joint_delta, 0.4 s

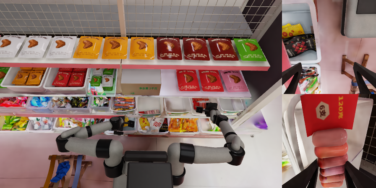R joints -60 87 -75 -91 0 -6 -11, 463 -468 370, 73 1 -69, 69 -2 73, 42. L joints -54 73 -75 -142 -6 58 -59, 297 180 294, -2 -1 -100, -100 0 2, 90. Camera -156 21 1486, 54 1 -84, 3 -100 1

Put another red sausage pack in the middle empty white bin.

R551380598669470449406493 L500500500500500500500499
